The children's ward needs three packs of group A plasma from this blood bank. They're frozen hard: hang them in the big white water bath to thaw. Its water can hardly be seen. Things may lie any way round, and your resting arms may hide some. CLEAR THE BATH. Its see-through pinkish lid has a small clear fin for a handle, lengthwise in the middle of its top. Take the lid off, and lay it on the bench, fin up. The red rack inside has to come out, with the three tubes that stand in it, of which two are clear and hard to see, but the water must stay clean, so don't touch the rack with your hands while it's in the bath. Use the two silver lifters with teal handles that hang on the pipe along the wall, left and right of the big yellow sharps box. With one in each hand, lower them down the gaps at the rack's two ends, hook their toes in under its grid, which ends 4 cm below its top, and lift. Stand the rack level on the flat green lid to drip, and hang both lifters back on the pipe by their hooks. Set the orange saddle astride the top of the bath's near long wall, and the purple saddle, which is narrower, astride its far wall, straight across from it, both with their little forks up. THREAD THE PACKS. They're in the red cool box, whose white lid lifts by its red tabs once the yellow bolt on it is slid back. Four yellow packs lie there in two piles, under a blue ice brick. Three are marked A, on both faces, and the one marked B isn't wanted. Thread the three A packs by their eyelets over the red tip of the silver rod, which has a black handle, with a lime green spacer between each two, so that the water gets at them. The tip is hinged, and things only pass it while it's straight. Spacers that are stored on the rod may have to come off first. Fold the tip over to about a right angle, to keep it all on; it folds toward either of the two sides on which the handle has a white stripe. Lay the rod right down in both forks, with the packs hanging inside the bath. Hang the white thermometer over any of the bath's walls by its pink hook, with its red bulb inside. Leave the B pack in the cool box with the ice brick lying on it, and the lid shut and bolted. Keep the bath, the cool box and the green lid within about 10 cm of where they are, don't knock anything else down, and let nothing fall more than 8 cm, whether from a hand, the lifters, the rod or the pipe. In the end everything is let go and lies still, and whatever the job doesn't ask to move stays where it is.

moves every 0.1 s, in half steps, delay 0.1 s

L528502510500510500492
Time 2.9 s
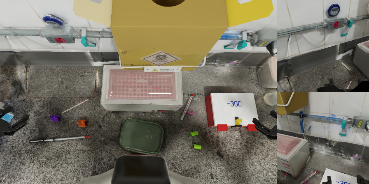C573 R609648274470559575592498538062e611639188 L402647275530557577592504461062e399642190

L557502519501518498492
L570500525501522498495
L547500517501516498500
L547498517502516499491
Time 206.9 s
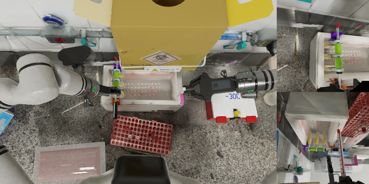C573 R539634292406534497505506400009e598577256 L480657295530594517595470500039e409592261

R492500508494504509492
R494500509494504507492
R494500509496504507492
R493500511496504507492
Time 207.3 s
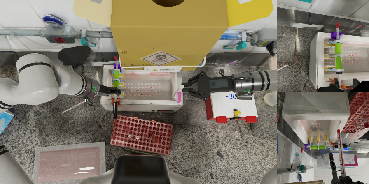C573 R537634294404528499502502400009e599579257 L480657295530594517595470500039e409592261

R497502505497502503492
hold
hold
hold
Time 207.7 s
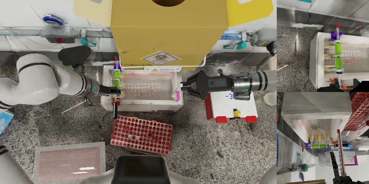C573 R537634295403526500500500400009e599582258 L480657295530594517595470500039e409592261

hold
R500524500
R500550500502498501492
R500568500
R500572500
R500546500
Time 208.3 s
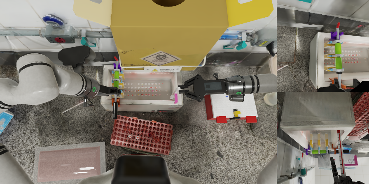C573 R537644295403526499501502400009e599588261 L480657295530594517595470500039e409592261

R498546499
R499560502
R501546498
R498528499
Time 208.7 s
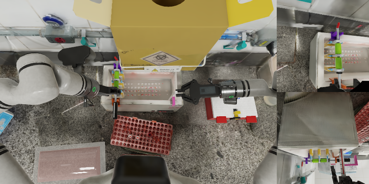C573 R537655295403526499501501400009e599596264 L480657295530594517595470500039e409592261

R499526502
R498528499
R498522499
R499514502
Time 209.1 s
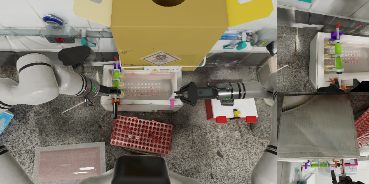C573 R537660295403526499501501400009e599600265 L480657295530594517595470500039e409592261

R499512502
R500506500500500500525
R500502500500500500525
R500500500500500500520
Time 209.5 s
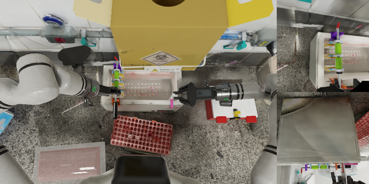C573 R537662295403526499501501400022e599602265 L480657295530594517595470500039e409592261

R500500500500500500505
hold
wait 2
R518496501
R535490501
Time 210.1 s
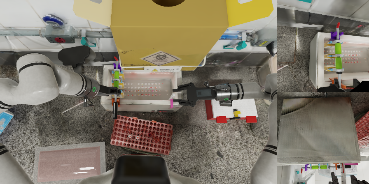C573 R537661295403526499501501400034e599603265 L480657295530594517595470500039e409592261

R539490500
R535492499
R527494499
R521494499
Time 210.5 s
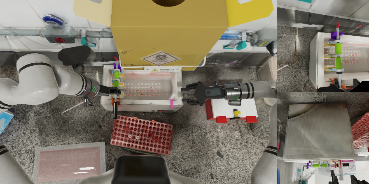C573 R545659295403526499501501400034e602605263 L480657295530594517595470500039e409592261

R517496498
R515498500
R510498501
R508496500
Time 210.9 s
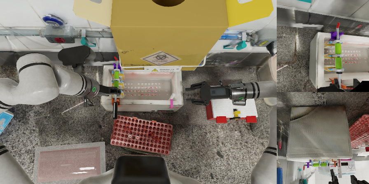C573 R548659295403526499501501400034e603608262 L480657295530594517595470500039e409592261

R511496499
R511498499
R508498500
R504498501
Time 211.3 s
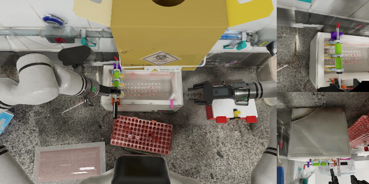C573 R550658295403526499501501400034e603609262 L480657295530594517595470500039e409592261

hold
hold
hold
hold
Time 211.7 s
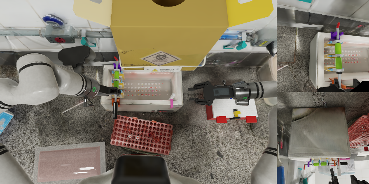C573 R551658295403526499501501400034e604609262 L480657295530594517595470500039e409592261

hold
hold
hold
hold
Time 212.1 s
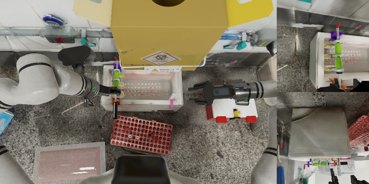C573 R551658295403526499501501400034e604609262 L480657295530594517595470500039e409592261

hold
hold
hold
hold
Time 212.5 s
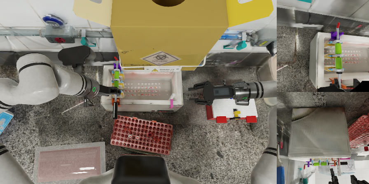C573 R551658295403526499501501400034e604609262 L480657295530594517595470500039e409592261

hold
hold
hold
hold
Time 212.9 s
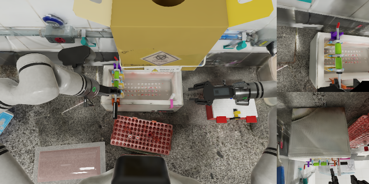C573 R551658295403526499501501400034e604609262 L480657295530594517595470500039e409592261

done
